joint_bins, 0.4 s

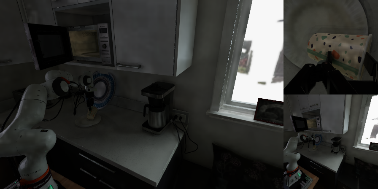R joints 37 49 -20 -62 13 97 77, 645 289 84, -18 -12 -98, 84 51 -22, 57. Camera -235 -739 710, 82 45 -36, 47 -88 -2

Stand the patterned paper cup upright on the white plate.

128 128 128 128 128 128 128 163
